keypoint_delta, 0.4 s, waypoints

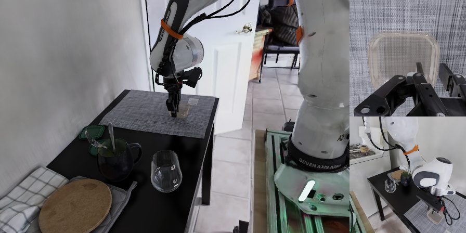R -24 511 824, 1 100 -1, -27 0 -96, 30. Camera 542, -3 54 84, 100 5 0

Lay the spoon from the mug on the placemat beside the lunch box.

R500468494502499508496501500
